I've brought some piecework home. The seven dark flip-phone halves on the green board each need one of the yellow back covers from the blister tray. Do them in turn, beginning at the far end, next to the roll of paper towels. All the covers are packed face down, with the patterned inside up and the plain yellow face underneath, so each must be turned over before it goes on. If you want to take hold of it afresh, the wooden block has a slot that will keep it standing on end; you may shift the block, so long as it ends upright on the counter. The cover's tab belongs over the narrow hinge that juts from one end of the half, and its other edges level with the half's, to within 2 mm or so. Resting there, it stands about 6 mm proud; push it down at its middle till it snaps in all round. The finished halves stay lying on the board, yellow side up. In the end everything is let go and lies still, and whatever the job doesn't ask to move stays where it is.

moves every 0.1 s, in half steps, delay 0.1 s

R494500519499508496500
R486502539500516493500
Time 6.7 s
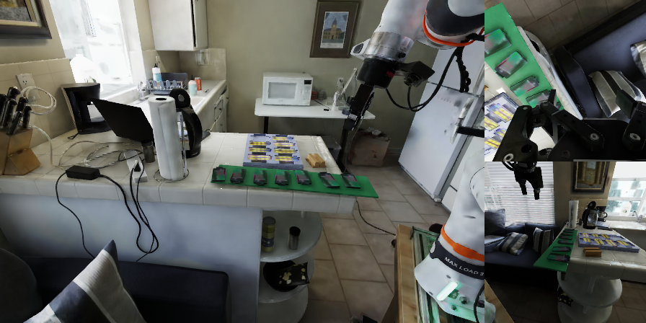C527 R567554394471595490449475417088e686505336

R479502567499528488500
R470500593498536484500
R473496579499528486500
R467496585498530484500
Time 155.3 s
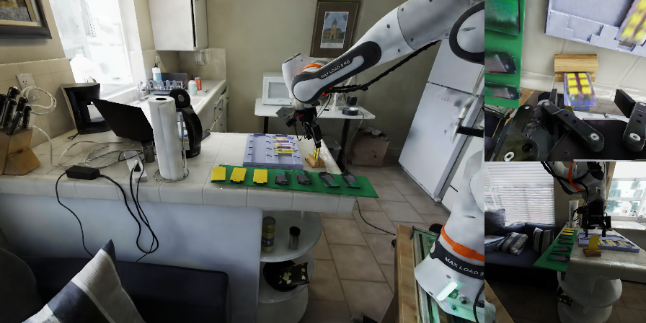C527 R574596473537593506487498599085e621495381

R512498486489498557500
R512500489489498557500
R510502490491496556500
R511506492492496557500
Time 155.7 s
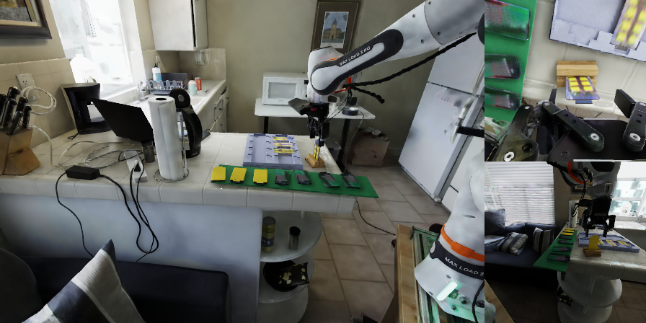C527 R576595473506600501488500599085e633491377

R510506493492498557500
R510508493494498556500
R509510496494498556500
R508512497495498555500
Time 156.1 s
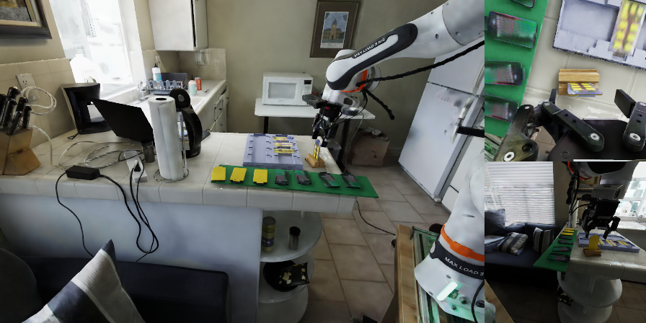C527 R576595472482598497488501599085e639490374

R507512500495500555500
R506514501495500555500
R505514504495500555500
R504516505497500554500
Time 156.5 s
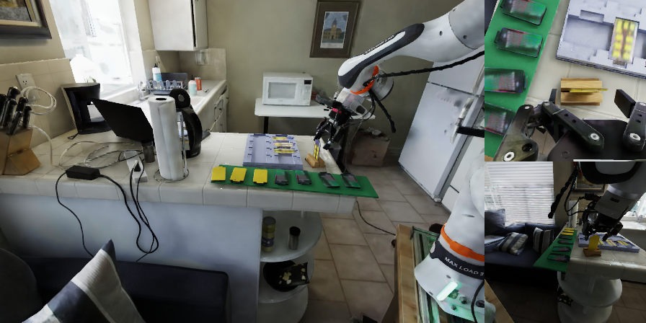C527 R577597471452587492487502599085e643490374

R501518504496500552500
R497522507496500552500
R495522511495498551500
R498520514497498537500
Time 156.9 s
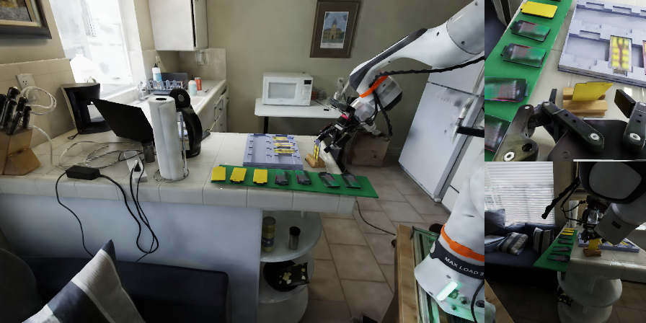C527 R577599470432572491488501599085e643490376

R497520517499500533481
R491518519497500534481
R491514519499500533485
R495516521498500531495
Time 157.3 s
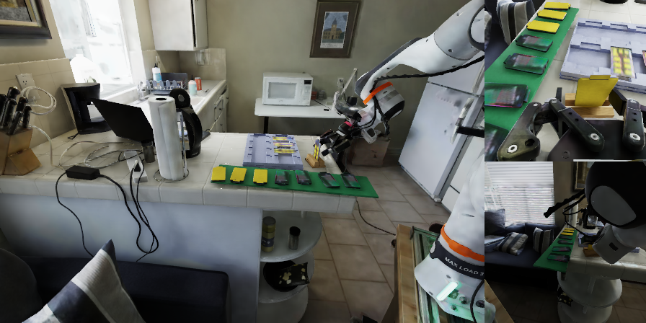C527 R575601469417555488487502599069e638492382

R498516524499502530500
R499512526501502522500
R501510529501500512500
R503504528502500506500
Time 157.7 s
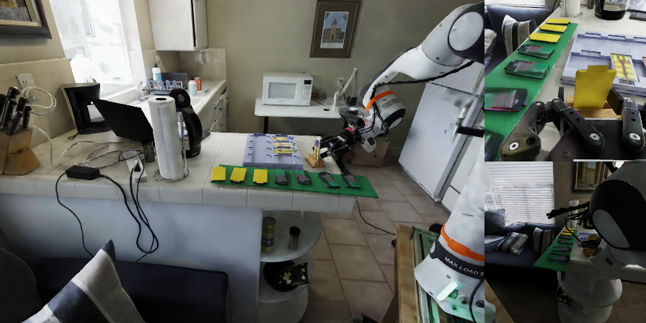C527 R574603468411544487487502599067e634494387

R500500527
R501498526
R502500523
R504504519
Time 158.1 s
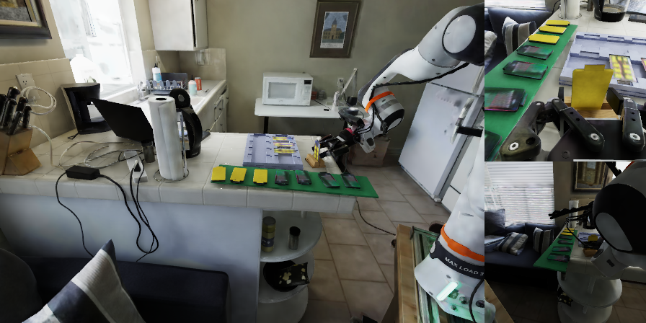C527 R574603469410542487487502599067e633495389

R505506514
R503504508
hold
hold
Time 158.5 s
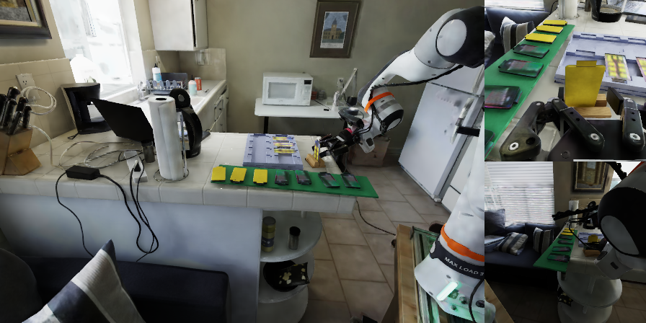C527 R574603472410542488487501599067e631496390

R499496498
R499496496
R499498496
R499498496
R499498496
R499498496
R499498496
R499498496
R499498496
R499498496
R499498496
R499498496
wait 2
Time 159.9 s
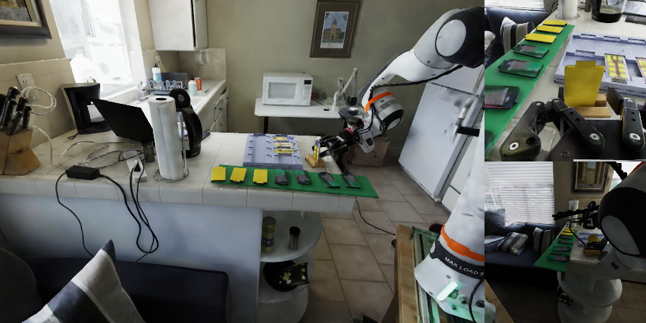C527 R574603472410542488487501599067e631496391

hold
hold
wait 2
R500504497502500496494
R500506493504502492494
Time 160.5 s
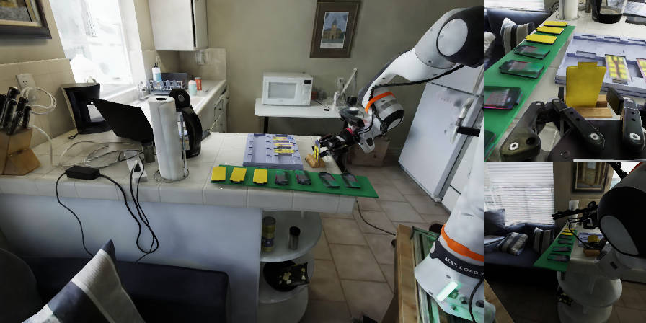C527 R574603471410541488487501599066e632495390

R500506493504502492460
R500502493504500495460
R501500494500500497460
R504502499500500497460
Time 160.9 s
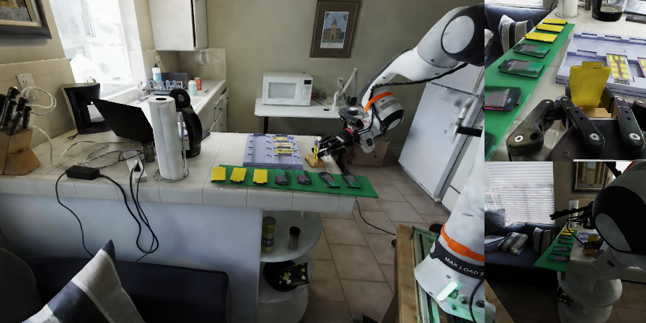C527 R574603470410543489488500599049e633495389

R504502499500500497460
R504502499500500497460
hold
hold
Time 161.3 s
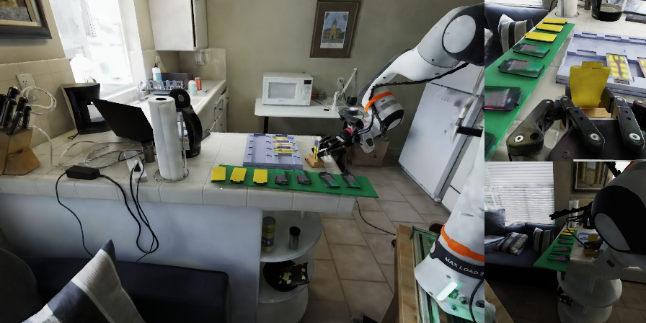C527 R574603470410543489488500599048e633495388

hold
hold
R503480500
R503460500
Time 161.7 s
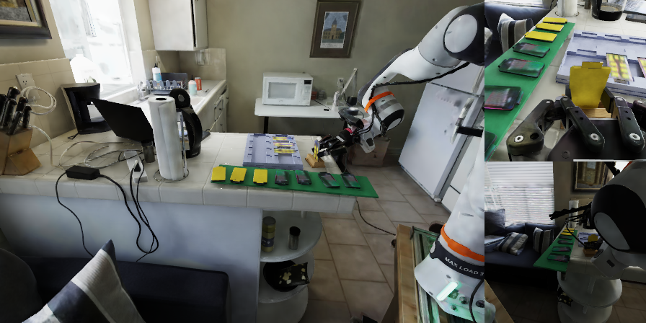C527 R574603470411544489488499599048e634494387

R500428500
R496398501
R487406499500500493490
R483430497500498483490
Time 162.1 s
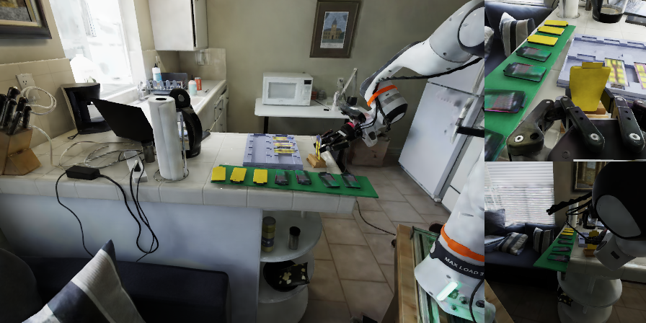C527 R575596470412546489487499599048e638492383

R474456494502498469490
R465472493502496459490
R460480492503494453490
R457480492504494450490
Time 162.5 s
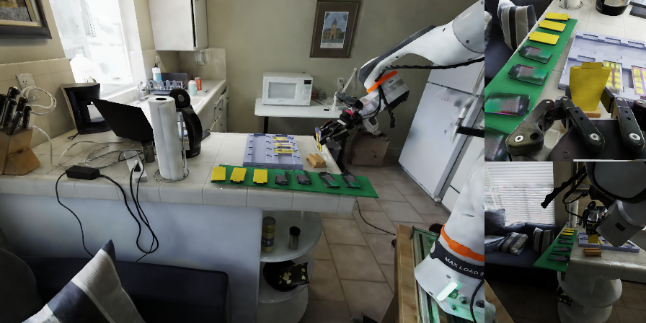C527 R574589469421561489485498599048e645490375

R457484492505494449490
R457488492507494448490
R456494487507492448490
R455500485506492447490
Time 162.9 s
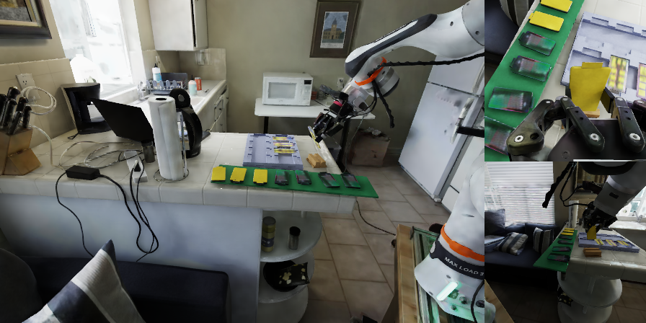C527 R569587467441580490480497598048e646490370

R454508484507490448490
R453514482507490448490
R453522482507488448490
R453530479507486448490
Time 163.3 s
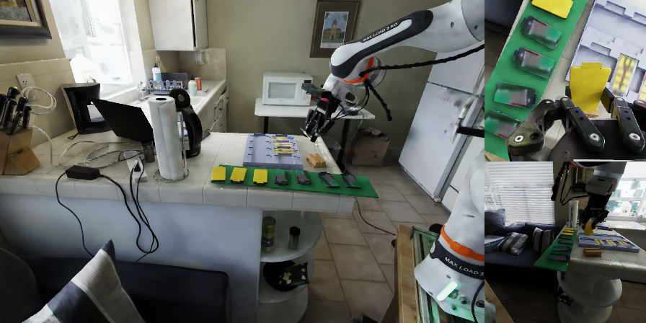C527 R563586464465593494473496596048e643489369

R454538477507482448490
R457542474506480447490
R460544472507478448490
R462542471508474450490
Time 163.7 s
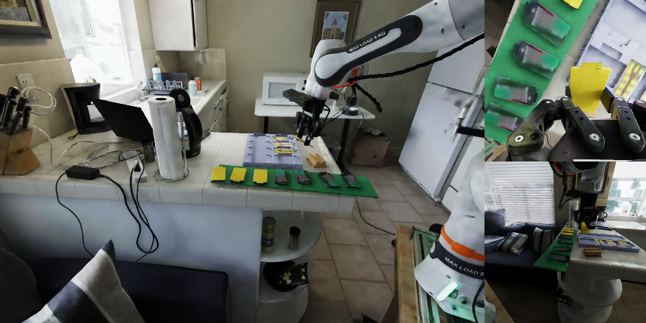C527 R557588460485599500464495593048e638490370

R464542467509470454490
R465542466510468456490
R473540465511464460490
R475538466512462465490
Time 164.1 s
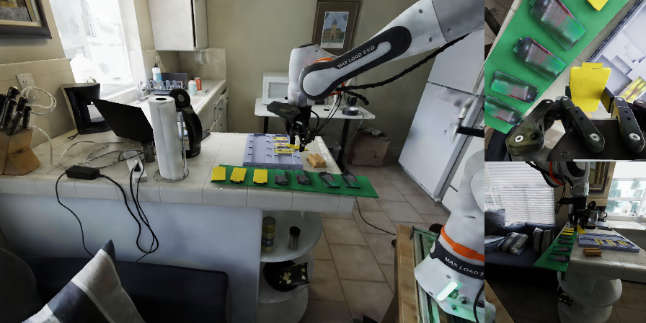C527 R551593455508599511446495584048e631490372

R482536464509458469490
R488538462509456471490
R495540462509454474490
R499540464508450477490
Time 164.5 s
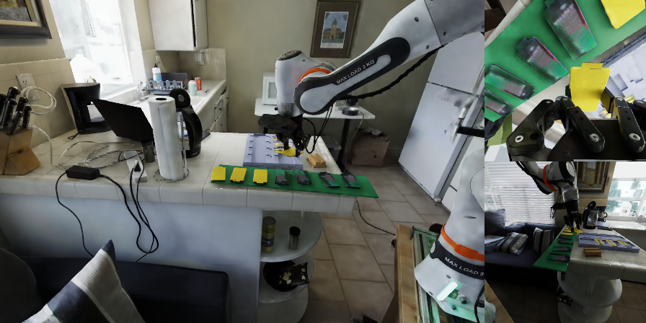C527 R546595450516596523429495570048e628491371

R504534475503462483490
R510530476502462486490
R512526476502462489490
R515524477500466490490
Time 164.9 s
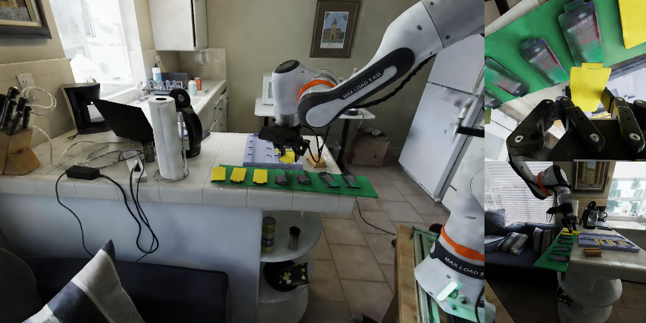C527 R544598447517593533416496554048e628491370

R516524474500464490490
R517524476502462489490
R517524476502462489490
R518524477500464490490
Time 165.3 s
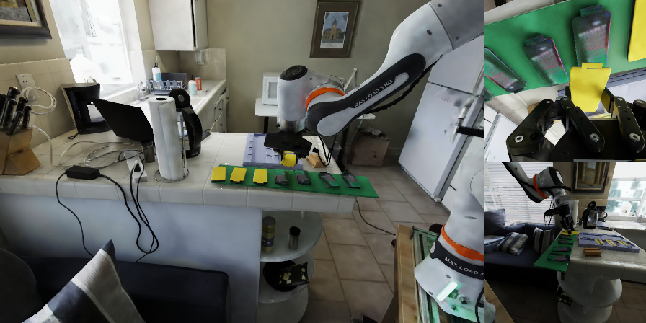C527 R544600445513592538408496540048e630490368

R519524479500466490490
R518520484499476491490
R519518489497486492490
R517514493496492491490
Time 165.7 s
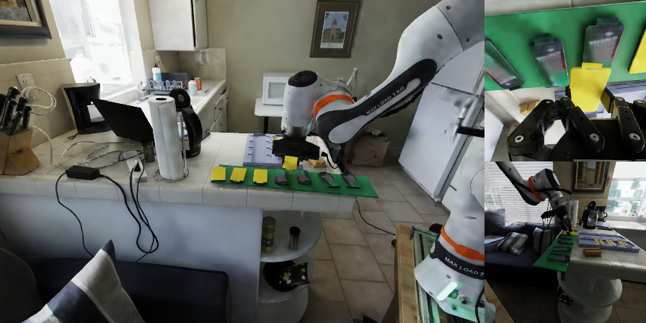C527 R544601443507590543403496524048e634490366

R515514497496494491490
R513514498496496491490
R513516498497498492490
R513514498497498492490
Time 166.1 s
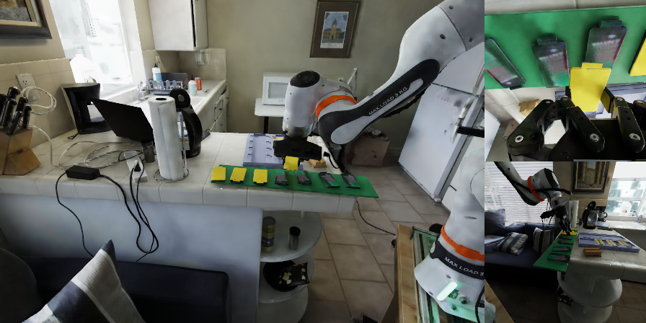C527 R544601442507590542402497522048e635489366

R510512500496500495490
R506508501
R504504502
R501502502
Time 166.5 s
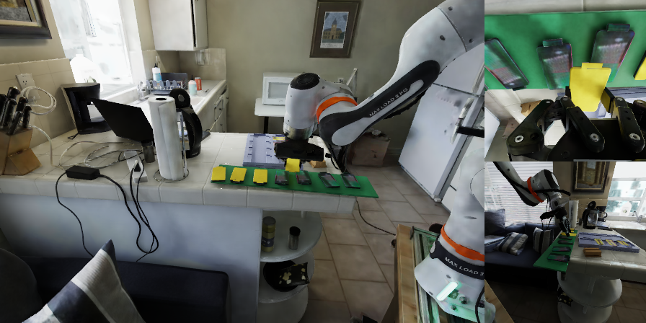C527 R546603442508590542402499520048e634489366

hold
hold
R496500501
R496498501
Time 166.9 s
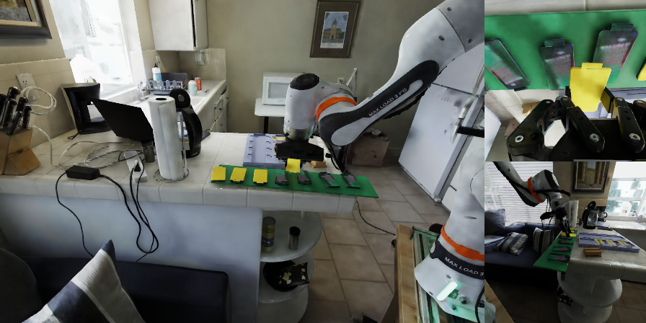C527 R546603442509591541402500521048e634489366

R497498502
R497498502
hold
hold
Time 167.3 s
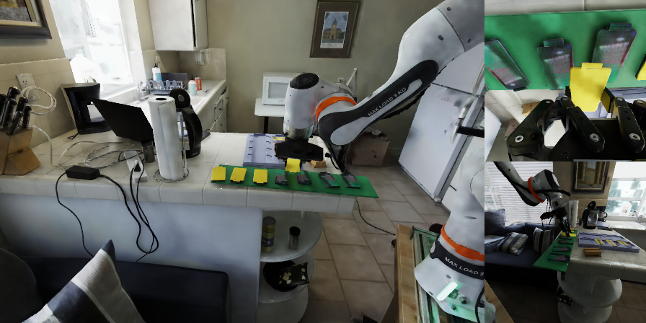C527 R546603442509591541402500521048e634489366

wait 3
R484502492
R470504482497500500490
R457508474
R451510473496500498490
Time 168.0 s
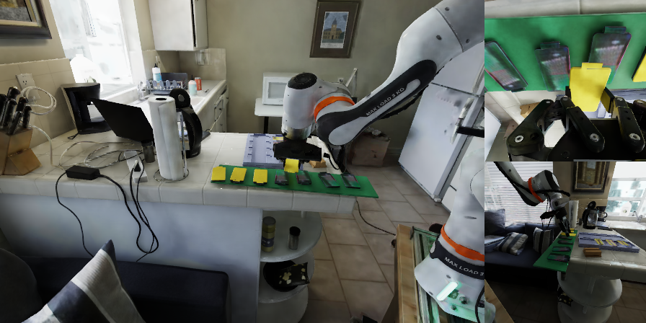C527 R545603441509591541402500521048e633490367

R455512475
R466518483497500500490
R475520489
R484522492
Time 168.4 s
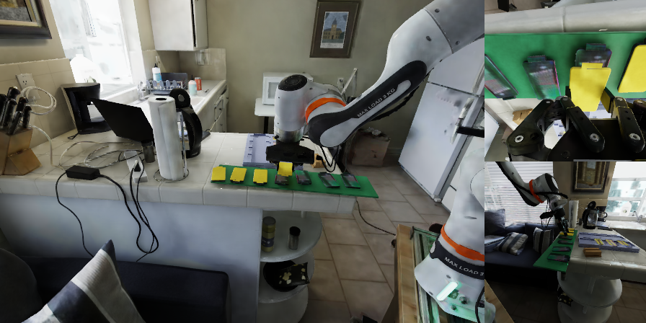C527 R539604438509592539402501520048e629490368

R485520493498502501490
R487514492
R488514494
R488516494
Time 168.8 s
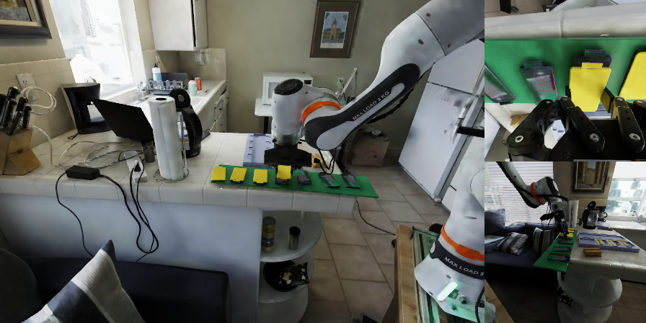C527 R538608437511592537402503520048e626491369

R489516495
R489514495
R489508495
R489504495500502507490
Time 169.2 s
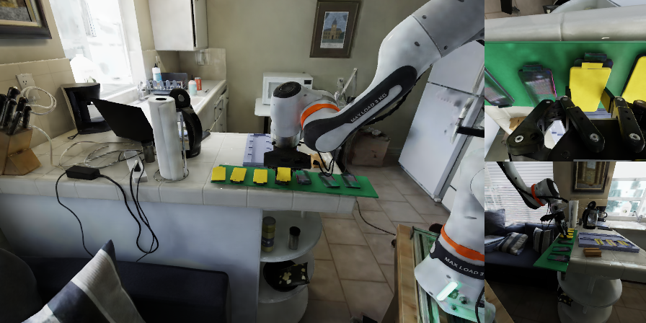C527 R538610437511592537402504520048e625491369

R489502495500502507490
R490502497500502507490
R493502497
R498504497
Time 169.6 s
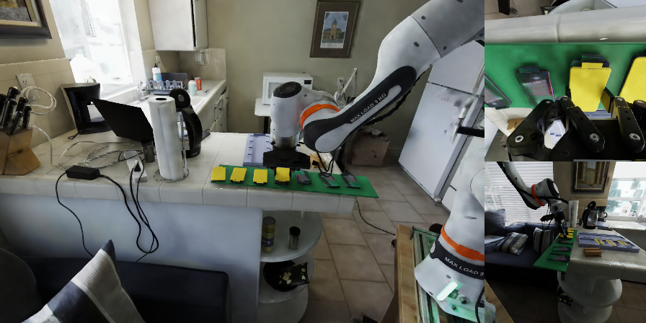C527 R536609437509592537402502520048e625491369

R500504497
R503504498
R504502499
R504500499
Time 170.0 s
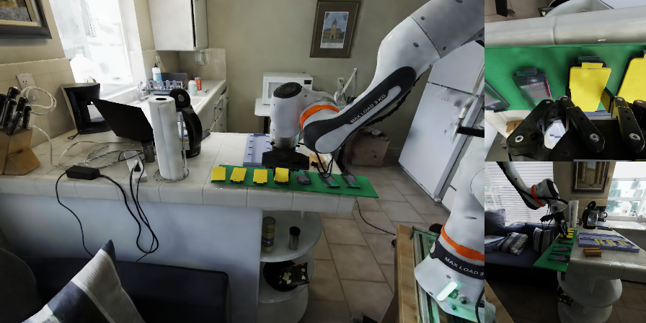C527 R536610436509593537402501521048e624491370

hold
hold
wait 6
R503498500502500499514
R503498500502500499514
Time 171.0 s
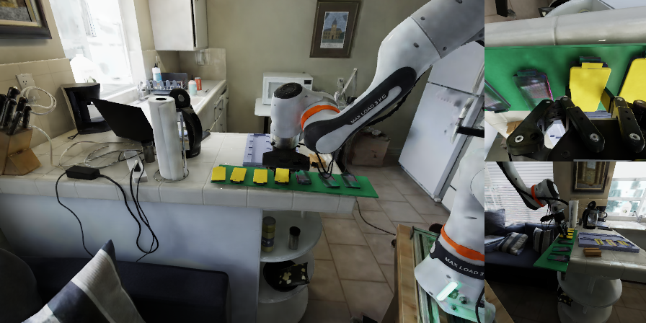C527 R536610436509593537402501521048e625491369

R501498502502500499514
R501498502502500499508
hold
hold
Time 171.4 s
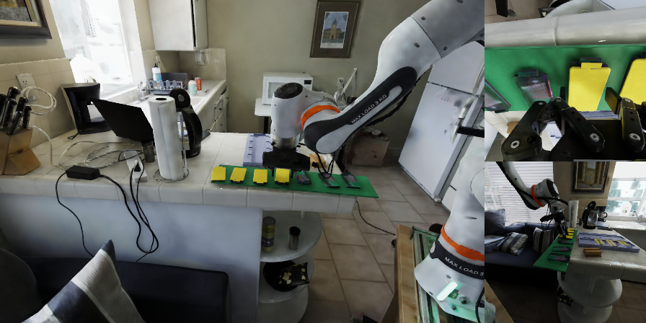C527 R536610436509593537402501521063e625491369

hold
hold
hold
hold
hold
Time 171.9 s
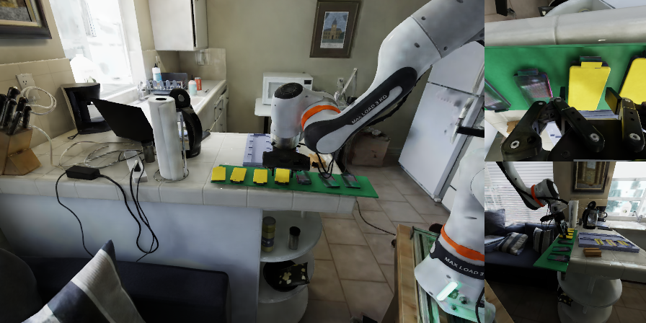C527 R536610436509592537402501521063e625491369

R502494499496500501500
R502488499493500500500
R502484499491500501500
R499480498480500502500
R499478498471498504500
R497480502469496505500
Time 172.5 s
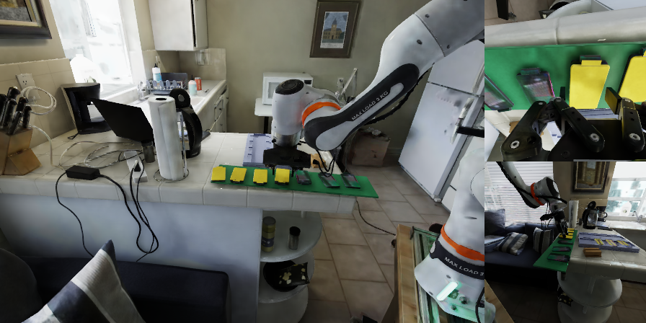C527 R537608435508594533402501522063e626491369

R492478506466496507500
R490480507460496509500
R489486505455496510460
R487490507454496511460
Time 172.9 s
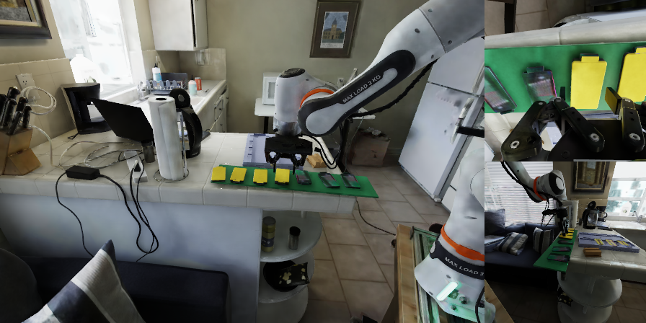C527 R537606435505598517403501522061e627491369

R485496511467496509460
R484504512479496505460
R483512510490496503461
R480518507491496501471
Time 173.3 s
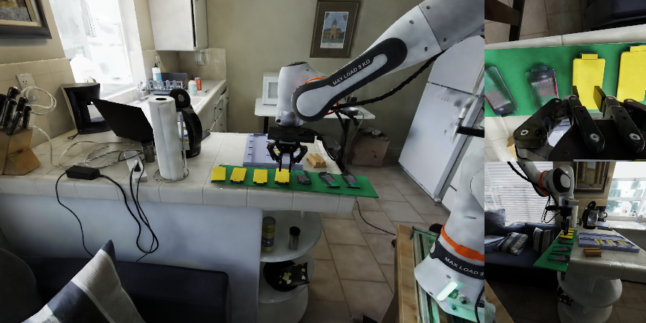C527 R538604435501600503403500522025e627491371

R483520507494496502480
R481522508494496502490
R480516510495496504500
R480518510495496504500
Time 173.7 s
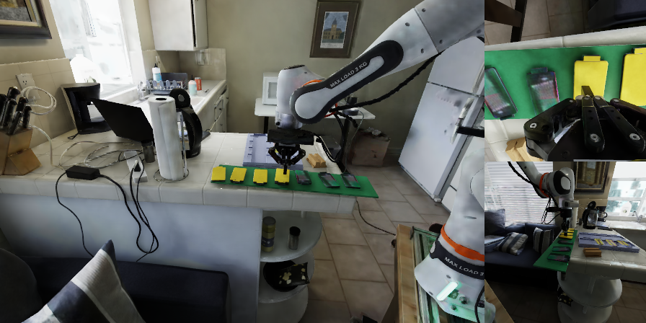C527 R538606434502600502402502522000e626491371

R478520511496496505500
R480522510496496505500
R481526508495496504500
R483524507495498504500
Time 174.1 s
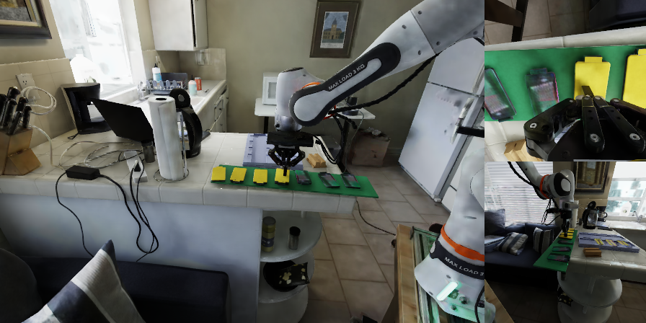C527 R538608434503600501402503522000e625492372

R485526506495498504500
R486530505495498504500
R486532505495498504500
R488534504494498502500
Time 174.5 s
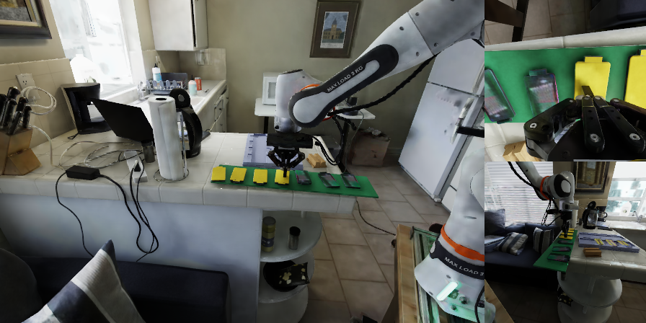C527 R538609434504600501402503522000e625492372

R490538503494498502500
R491540501494498502500
R493546500493498500500
R496552501493498500500
R496554501492498499500
R499560498492498499500
R500500500500500500500
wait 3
R500486500500502500500
R500470500500506500500
R501448509498518501540
R501430519497528502540
R503434549494538502540
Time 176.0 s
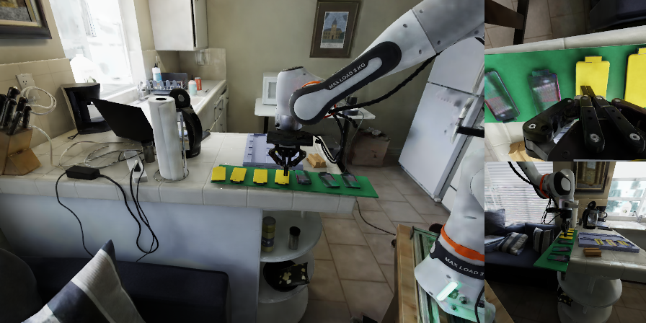C527 R539606434504600501404503526008e626491372

R508446576491546504540
R504468571491538504540
R500486579489538505532
R496498584489542505523
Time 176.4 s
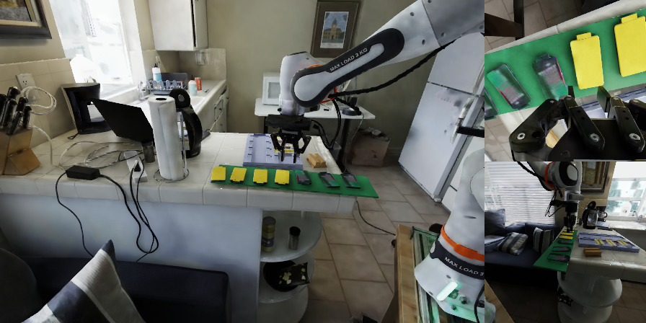C527 R542598442502600499410503544045e628491372

R490504571489534505514
R491506580490538507505
R491506587489542508500
R488504573490534507500
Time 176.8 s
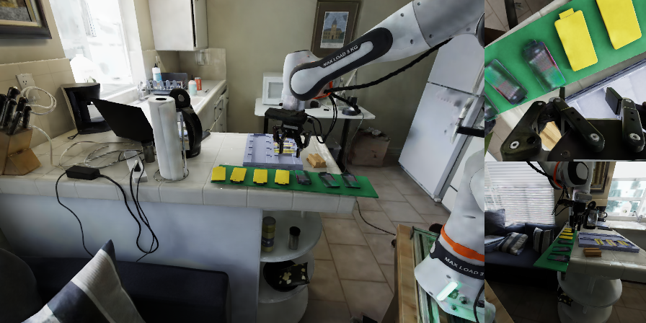C527 R544597452499600495420502560064e625492376

R492504582489536508500
R491506587488540511500
R489506574490534510500
R492506585488536511500
